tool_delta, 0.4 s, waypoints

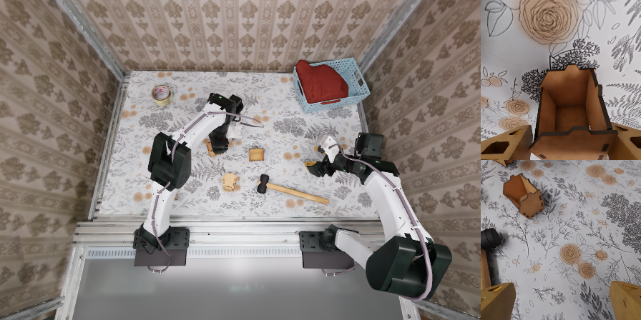R 265 708 262, -62 66 43, 59 2 81, 65. L -97 793 345, -23 97 -8, 31 0 -95, 51. Camera 850, 1 94 33, 100 -1 0

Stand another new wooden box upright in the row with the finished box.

R500500500500500500501 L500500500499500500491
